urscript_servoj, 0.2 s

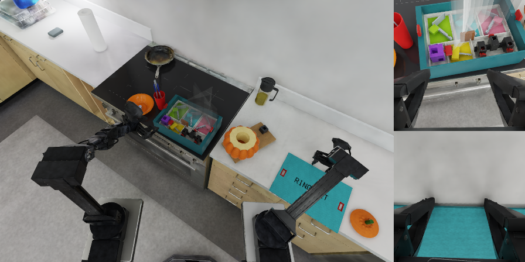R joints -49 57 -13 6 37 -21, 347 -675 10, 13 -9 -99, -54 -84 0, 67. L joints 2 6 40 -92 34 123, 427 208 250, 61 -51 -60, -64 -77 0, 78. Camera -99 -23 1082, 51 2 -86, 5 -100 1
servoj([-0.8588, 0.9904, -0.2267, 0.1057, 0.6412, -0.3640]) # right
rq_move(37) # right
servoj([0.0414, 0.1132, 0.6988, -1.6143, 0.5896, 2.1539]) # left
rq_move(0) # left

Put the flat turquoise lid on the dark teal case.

servoj([-0.8611, 0.9615, -0.1557, 0.1181, 0.6119, -0.3863]) # right
rq_move(33) # right
